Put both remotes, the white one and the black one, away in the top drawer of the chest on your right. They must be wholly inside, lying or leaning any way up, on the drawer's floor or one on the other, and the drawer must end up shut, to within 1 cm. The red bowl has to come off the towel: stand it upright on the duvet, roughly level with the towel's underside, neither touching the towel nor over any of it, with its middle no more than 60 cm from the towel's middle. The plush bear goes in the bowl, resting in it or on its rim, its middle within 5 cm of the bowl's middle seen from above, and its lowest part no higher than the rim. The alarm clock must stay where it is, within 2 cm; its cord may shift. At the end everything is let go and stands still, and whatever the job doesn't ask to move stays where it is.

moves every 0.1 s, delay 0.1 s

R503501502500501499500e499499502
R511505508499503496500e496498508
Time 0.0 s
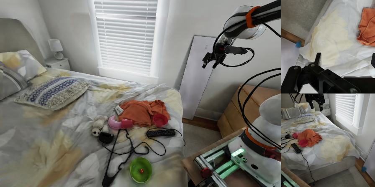C534 R619572437489598513404493473089e652484313

R525511516498506492500e491496519
R542518527497510487500e485494532
R559524539496513482500e480493547
R573530548495516478500e477494563
R586536555495518475500e477497577
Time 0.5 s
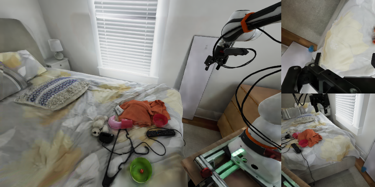C534 R631577442502599511402504481089e650483320

R597543558494519472500e480503590
R606550558494519470500e486511599
R614556556494519469500e494520606
R581542544496513478500e498519581
R586547541496512478500e505527582
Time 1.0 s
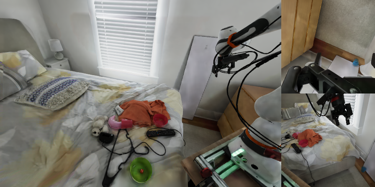C534 R666591455535594500406535500089e644483344

R596552537497512477500e514536583
R614563533497512473500e524547587
R586551526498509481500e521540568
R588560521498508481500e528549567
R591566517499507481500e535557564
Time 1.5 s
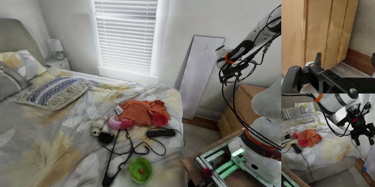C534 R706614462562578486423563509089e651496373

R601576510499507479500e544568562
R605587501499506480500e551577557
R599592494499505482500e553582549
R588590490500503485500e552582538
R574583488501502487500e547577527
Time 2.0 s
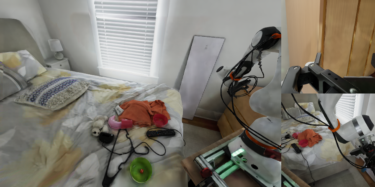C534 R741642458577560479441580510089e665517392

R561573488502501489500e541569518
R548560490503501491500e533559511
R537545494503501493500e525547506
R525528499503501495500e517533503
R515513505502500496500e510519501
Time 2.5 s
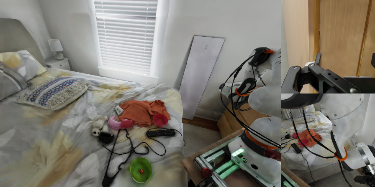C534 R761668449583552478449586510089e678538398

R508502508502500497500
R505497509
R504496508
R505497506
R505497504
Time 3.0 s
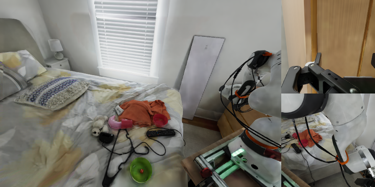C534 R763671450584551478451586511089e680542398

R504499503
R503500502
R501501501
hold
hold
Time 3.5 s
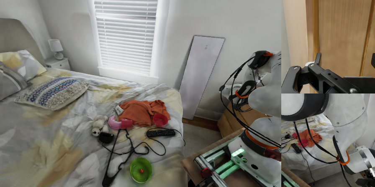C534 R764670451584550479452587512089e681543398

hold
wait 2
R514503496
R528507493
R541511490
R547516489
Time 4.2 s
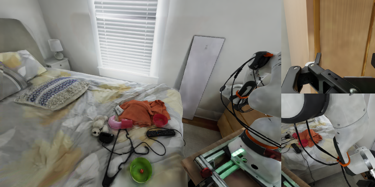C534 R768671450584549478453587512089e683544397

R548520490
R546521493499498502500
R542523496499497502500
R539524498499497502500
R533522500499496502500
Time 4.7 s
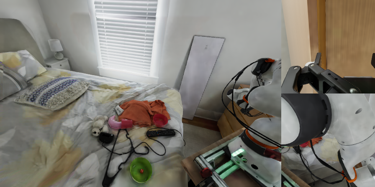C534 R783676444584549477454587514089e689551395

R528519502498496502500
R523516504498496502500
R520513505498496502500
R517512505499497502500
R518510504499497501500
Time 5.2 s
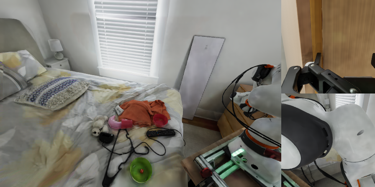C534 R792683442584549477453587514089e693561393

R516508503498497501500
R513508504498497502500
R508508505498496502500
R505509506499496502500
R501508506499497502500
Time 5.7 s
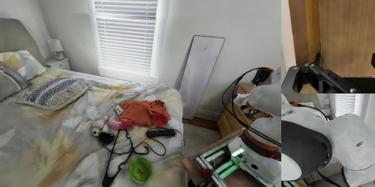C534 R796685441584549477454587514089e695565392

R499508506499497502500
R493508507499497502500
R488508508499497502500
R478508510499497503500
R468508513499497504500
R454508516500497508500
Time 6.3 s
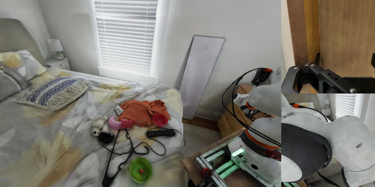C534 R796686442585548477454588514090e695566392

R440508519501497512500
R441508519502497513500
R433507521503497515500
R428507522504497517500
R428507521504497517500
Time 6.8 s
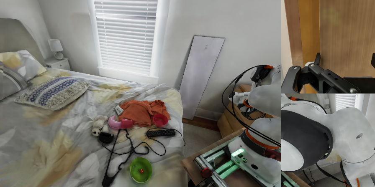C534 R787685444582552477450585514090e693561393

R424507522504497518500
R422507522504496518500
R423507521504496518500
R421508521503496516500
R421508521503496514500
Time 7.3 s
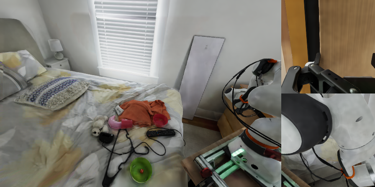C534 R771685449576562479441579517090e690553394

R424508520503496512500
R423509520502497510500
R422509520502497509500
R431509518502497508500
R430509518502497508500
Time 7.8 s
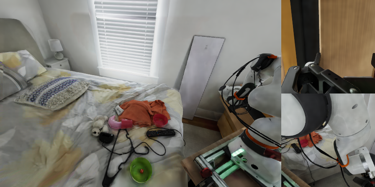C534 R754684453573565480437576517090e686547396

R430509518502497508500
R429509518502498508500
R434509517502498507500
R439509516501498507500
R450509513501497507500
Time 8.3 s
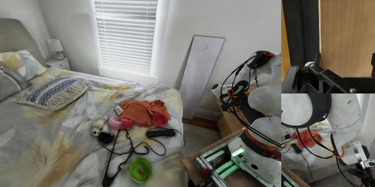C534 R739684457573566480437575517090e680545399

R459508511502497507500
R470499508502497507500
R478490506502498507500
R480469505502498509500
R481448503502498510500
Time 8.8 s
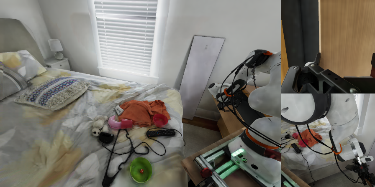C534 R732683460572567482436574518090e678543399

R481429498501499512500
R481416493500499513500
R478412489500498514500
R474413487500498514500
R477438484500498511500
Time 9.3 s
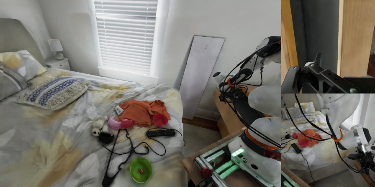C534 R728662465566574484429568521090e678528393

R482464482499497508500
R486487482498497506500
R488500484498498505500
R490503487498498505500
R491501490499499505500
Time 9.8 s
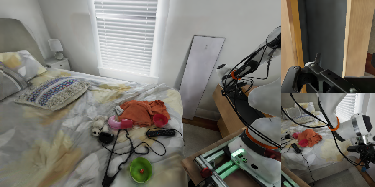C534 R724647463561578485425563520090e676515386

R494498492499499504500
R498495495
R500494497
R500496499
hold
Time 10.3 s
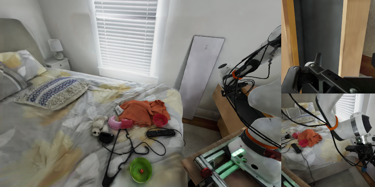C534 R722647461558580485422560519090e676513384

hold
R501503501
R501502501
R500502502
R500502502
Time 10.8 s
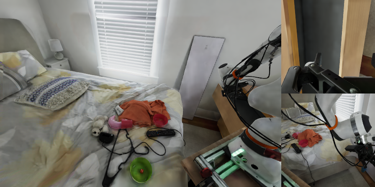C534 R723646461558580485422560519090e675513384

R500502502
R500502502
R500502502
R500502502
R501502502
R501502502
R501502502
R501501502
R501501502
R501500502
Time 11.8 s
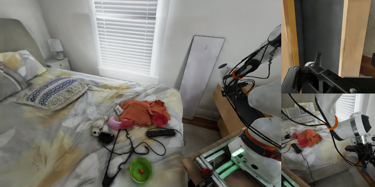C534 R722647461558580485422560519090e675513384

hold
hold
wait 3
R498500501e499500501
R493500504499497500500e497500502
R486500510498493500500e493501504
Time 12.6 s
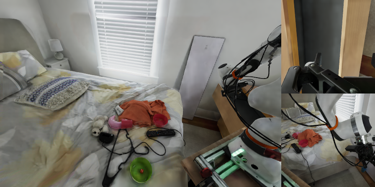C534 R722647462558580485422560519090e675513385

R477500518496488500500e489501507
R468500525494482500500e485502510
R460499531492477500500e480503512
R452499536491473500500e476504514
R443499540490469500500e472504515
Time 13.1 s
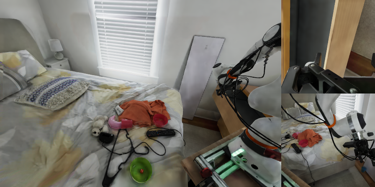C534 R711647469559580491420560502090e670514387

R435499542489465499500e468505515
R426499543487462499500e464506515
R418499544486459497500e461506515
R409499543485456496500e457507514
R401499540485453495500e454508512
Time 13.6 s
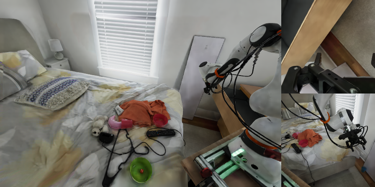C534 R682647485560580506429557458090e657515393

R394499537485451494500e451508510
R387498532485449492500e448508507
R381497527485447490500e446508504
R375497520485446488500e444509500
R371497512485445487500e442509496
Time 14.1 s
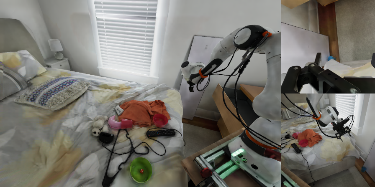C534 R641646495556579524467548419090e639517396

R367497504486444485500e442509492
R365496496487443484500e442509488
R363496487489443483500e443509484
R364495478490444481500e444509480
R365495468492444480500e446509476
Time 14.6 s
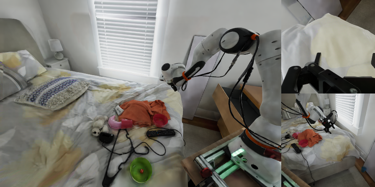C534 R581645492542578547544529415090e614520391

R368495460493445480500e448509473
R372495452495445480500e451509470
R378494446496447479500e454509467
R384494440498448479500e457509465
R390494435500450480500e461509464
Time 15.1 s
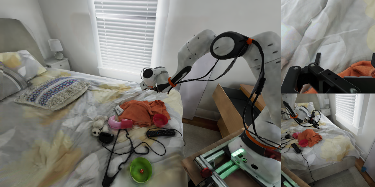C534 R529643471522575562593505462090e594522379

R397494432501452481500e465509464
R406494430502455481500e469508464
R415495430503458482500e472508465
R423495432504461483500e476508466
R432496435505463485500e479507468
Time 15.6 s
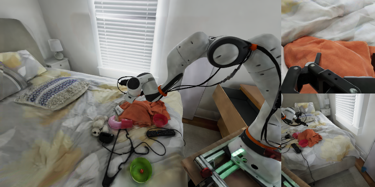C534 R491641441501573568596481519090e581525364

R441496439505467487500e483507471
R450496446505471489500e486506474
R458496453504475490500e489505479
R466497463504479492500e492504483
R474498473503483494500e494504488
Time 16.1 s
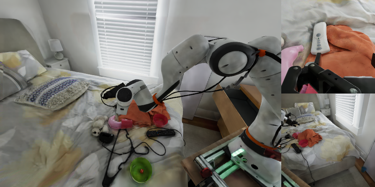C534 R470639415486571569579466551090e575526353

R483499485503488496500e496503493
R490500495502492498500e498502498
R494500502501495499500
R496500504501496500500
R497500504501497500500
